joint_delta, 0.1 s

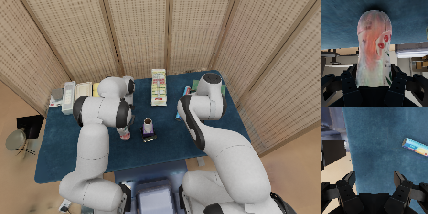R joints -6 -38 7 -154 5 116 -138, 340 -240 295, -1 0 -100, 100 1 -1, 68. L joints -18 40 10 -99 -5 74 -42, 380 185 113, -90 12 -42, -13 -99 0, 55. Camera -90 -18 1133, 52 -3 -85, -5 -100 1

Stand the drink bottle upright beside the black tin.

R500500500500500500500499 L500503501503500499498460
